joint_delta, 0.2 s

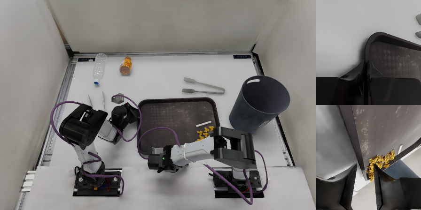R joints 84 106 56 -50 34 1, 121 -92 25, 55 -21 -81, 83 0 56, 30. L joints -23 103 20 59 -3 -45, 344 142 21, 86 -30 -41, 2 -79 62, 7. Camera -179 21 945, 52 2 -86, 0 -100 -2

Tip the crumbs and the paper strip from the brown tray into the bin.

R492511490532503472495 L502508501501506505493
